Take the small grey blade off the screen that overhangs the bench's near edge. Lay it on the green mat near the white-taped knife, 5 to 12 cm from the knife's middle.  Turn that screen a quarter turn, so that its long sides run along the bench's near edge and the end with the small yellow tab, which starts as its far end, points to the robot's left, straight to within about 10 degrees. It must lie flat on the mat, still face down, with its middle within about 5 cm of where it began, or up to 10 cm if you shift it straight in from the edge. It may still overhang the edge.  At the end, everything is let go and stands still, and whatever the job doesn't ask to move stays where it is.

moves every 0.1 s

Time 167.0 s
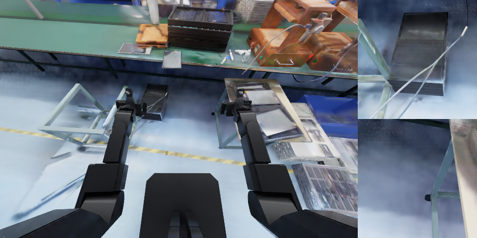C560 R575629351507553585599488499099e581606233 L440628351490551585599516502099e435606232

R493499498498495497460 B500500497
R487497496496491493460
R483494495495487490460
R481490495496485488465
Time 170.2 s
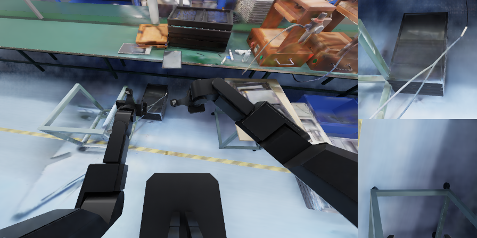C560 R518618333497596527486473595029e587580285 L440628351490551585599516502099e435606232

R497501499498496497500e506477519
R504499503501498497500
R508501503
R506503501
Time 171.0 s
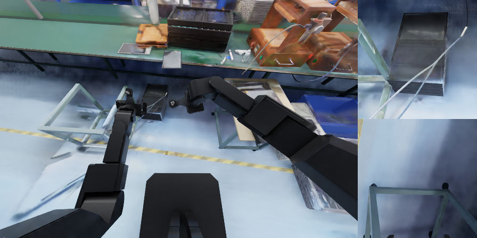C560 R517618333499596527482473595029e588575289 L440628351490551585599516502099e435606233

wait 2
B505500501
B510499502
B515499503
B519498503
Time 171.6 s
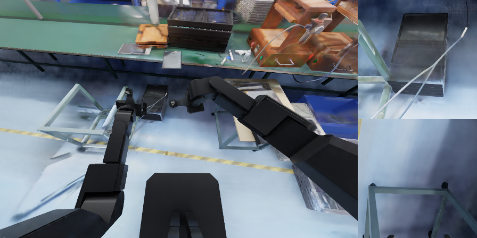C560 R518618333499596527482473595029e588575289 L440628351490551585599516502099e435606232

B520498503
B520497502
B520497502
B520497503
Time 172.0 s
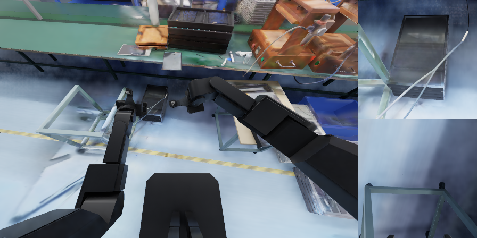C560 R518618333499596527482473595029e588575289 L440628351490551585599516502099e435606232

B520498503
B521498503
B521498503
B521497503
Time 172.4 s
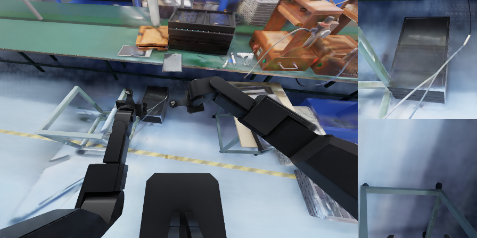C560 R518618333499596527482473595029e588575289 L440628351490551585599516502099e435606232

B521497503
B520497503
B520497503
B520498503
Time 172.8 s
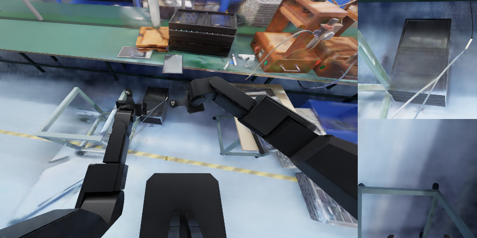C560 R518618333499596527482473595029e588575289 L440628351490551585599516502099e435606232

B520498503
B520498503
B520497503
B520497503
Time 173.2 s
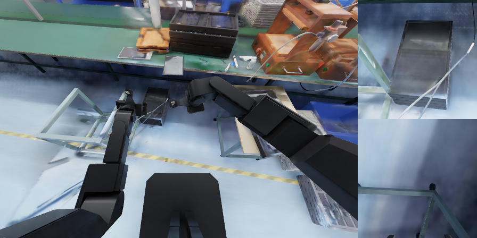C560 R518618333499596527482473595029e588575289 L440628351490551585599516502099e435606232

B520497503
B521497503
B521497503
B521497503
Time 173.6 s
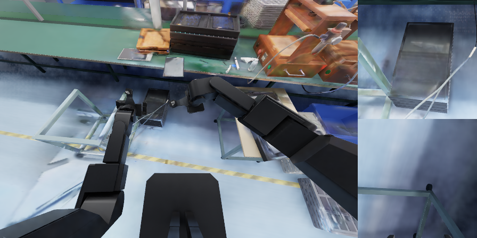C560 R518618333499596527482473595029e588575289 L440628351490551585599516502099e435606232

B520498503
B520498503
B520498503
B520497503
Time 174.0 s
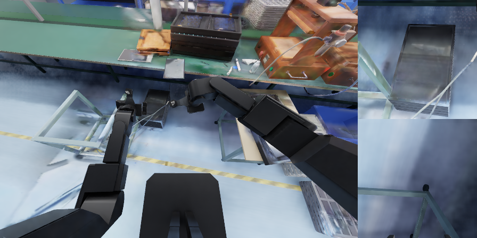C560 R518618333499596527482473595029e588575289 L440628351490551585599516502099e435606232

B520497503
B520497503
B520497503
B521498503
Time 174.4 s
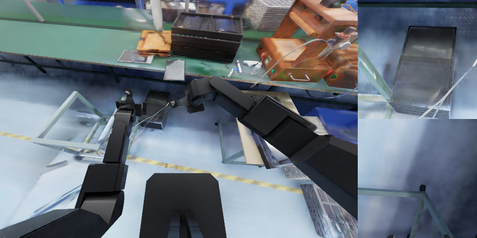C560 R518618333499596527482473595029e588575289 L440628351490551585599516502099e435606232

B521498503
B521498503
B521497503
B520497503
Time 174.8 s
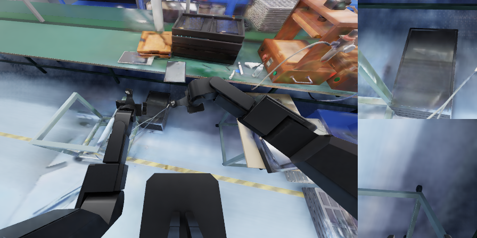C560 R518618333499596527482473595029e588575289 L440628351490551585599516502099e435606232

B520497503
B520497503
B520497503
B520497503
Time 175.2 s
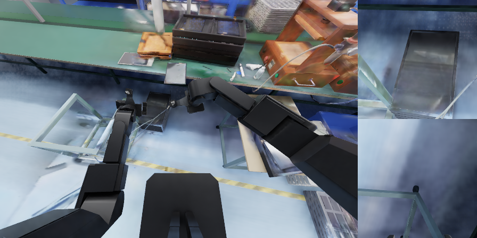C560 R518618333499596527482473595029e588575289 L440628351490551585599516502099e435606232

B520498503
B520498503
B520498503
B520498503
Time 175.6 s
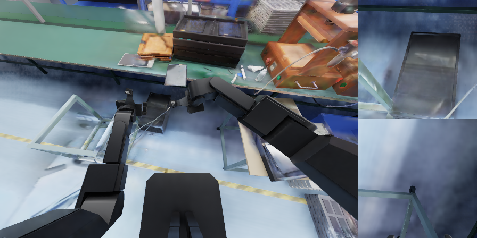C560 R518618333499596527482473595029e588575289 L440628351490551585599516502099e435606232

B520497503
B521497503
B521497503
B521497503
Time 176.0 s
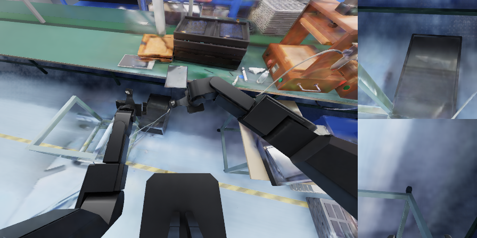C560 R518618333499596527482473595029e588575289 L440628351490551585599516502099e435606232

B520497503
B520497503
B520498503
B520498503
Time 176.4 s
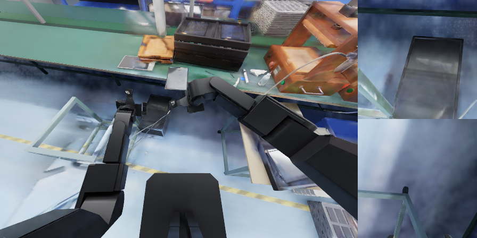C560 R518618333499596527482473595029e588575289 L440628351490551585599516502099e435606232

B520498503
B520498503
B520498503
B520497503
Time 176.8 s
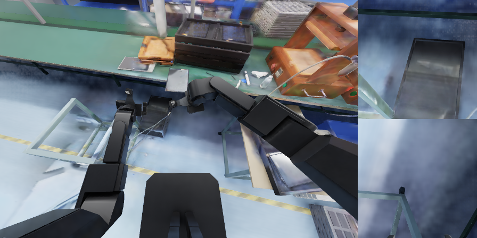C560 R518618333499596527482473595029e588575289 L440628351490551585599516502099e435606232

B520497503
B521497503
B521497503
B521498503
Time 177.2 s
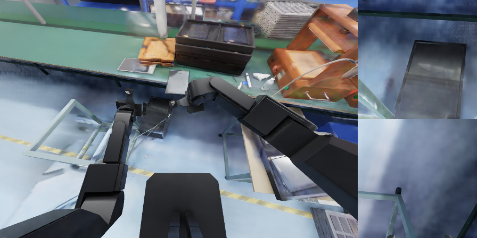C560 R518618333499596527482473595029e588575289 L440628351490551585599516502099e435606232

B521498503
B520498503
B520498503
B520498503
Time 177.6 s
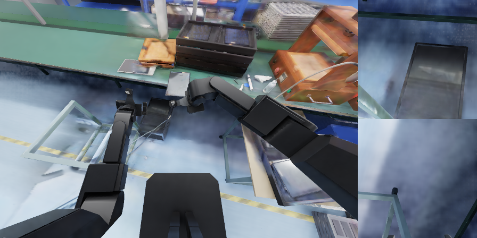C560 R518618333499596527482473595029e588575289 L440628351490551585599516502099e435606232

B520498503
B520498503
B520498503
B520498503
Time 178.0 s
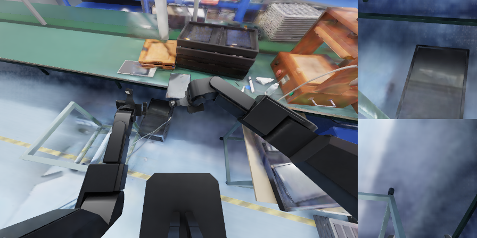C560 R518618333499596527482473595029e588575289 L440628351490551585599516502099e435606232

B520498503
B520498503
B521498503
B521498503
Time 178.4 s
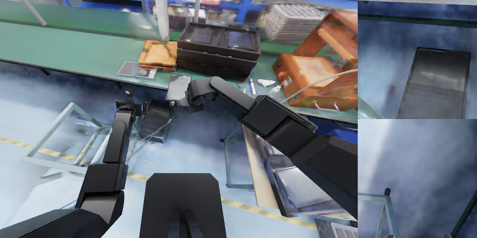C560 R518618333499596527482473595029e588575289 L440628351490551585599516502099e435606232

B521498503
B520498503
B520498503
B520498503
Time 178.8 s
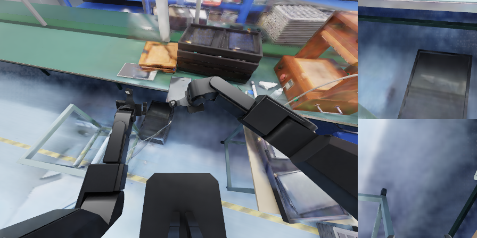C560 R518618333499596527482473595029e588575289 L440628351490551585599516502099e435606232

B520498503
B520498503
B520498503
B520498503
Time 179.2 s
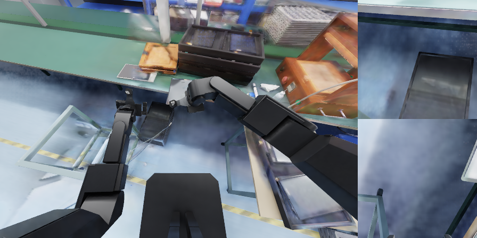C560 R518618333499596527482473595029e588575289 L440628351490551585599516502099e435606232

B520498503
B521498503
B521498503
B521499503
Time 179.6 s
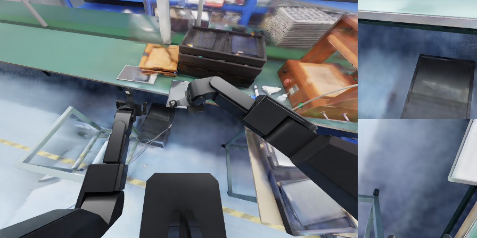C560 R518618333499596527482473595029e588575289 L440628351490551585599516502099e435606232

B521499503
B520499503
B520499503
B520499503
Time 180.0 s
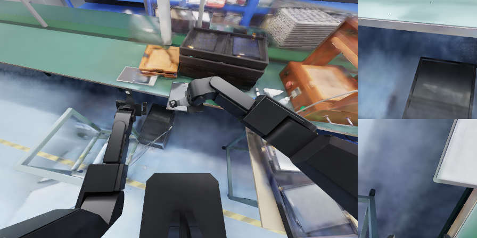C560 R518618333499596527482473595029e588575289 L440628351490551585599516502099e435606232

B520499503
B520499503
B521499503
B521499503
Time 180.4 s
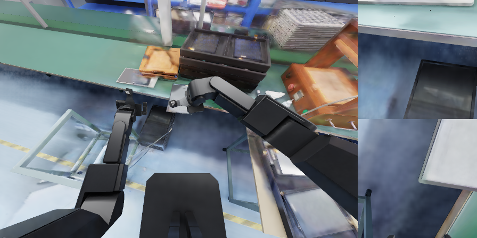C560 R518618333499596527482473595029e588575289 L440628351490551585599516502099e435606232

B521499503
B521499503
B520499503
B520499503
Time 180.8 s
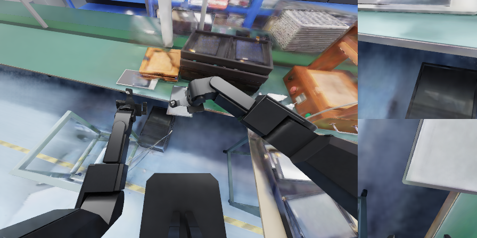C560 R518618333499596527482473595029e588575289 L440628351490551585599516502099e435606232

B520499503
B520499502
B520499503
B521499503
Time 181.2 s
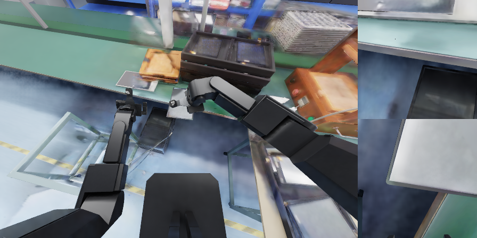C560 R518618333499596527482473595029e588575289 L440628351490551585599516502099e435606232

B521499503
B521499503
B521499503
B520499503
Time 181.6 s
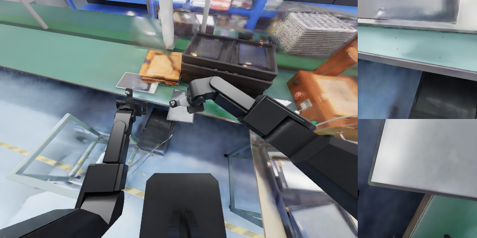C560 R518618333499596527482473595029e588575289 L440628351490551585599516502099e435606232

B520499503
B520499503
B520499503
B520499503
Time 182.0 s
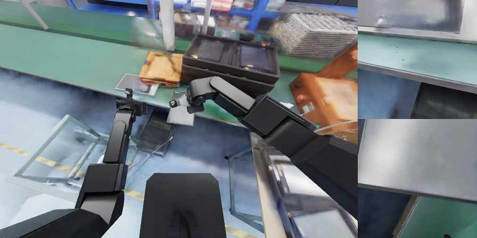C560 R518618333499596527482473595029e588575289 L440628351490551585599516502099e435606232

B521499503
B521499503
B521499503
B521499503
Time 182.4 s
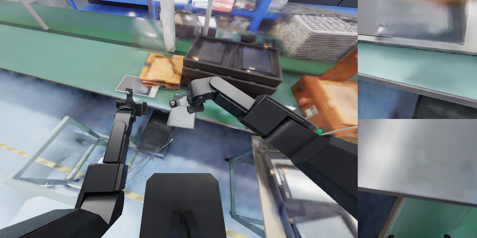C560 R518618333499596527482473595029e588575289 L440628351490551585599516502099e435606232

B520499503
B520499503
B520499503
B520499503
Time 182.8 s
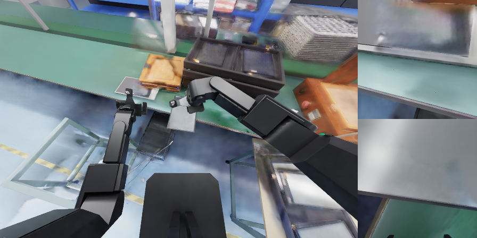C560 R518618333499596527482473595029e588575289 L440628351490551585599516502099e435606232

B521499503
B521499503
B521499503
B521498503
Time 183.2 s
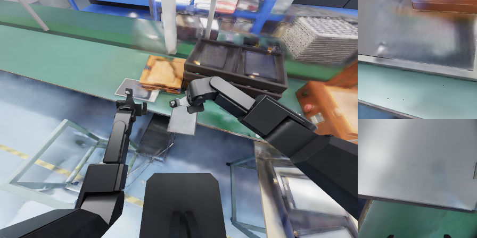C560 R518618333499596527482473595029e588575289 L440628351490551585599516502099e435606232

B520498503
B520499503
B520499503
B520499503
